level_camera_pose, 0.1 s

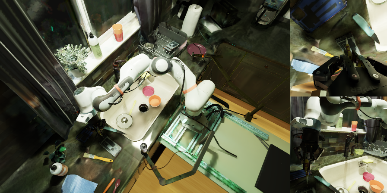R -305 1074 374, 16 92 -37, 92 -1 39, 19. Camera 1182, 0 85 52, 100 0 0
R424768343516592463592499539019

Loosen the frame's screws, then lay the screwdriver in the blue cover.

R424769343516591463593499538000
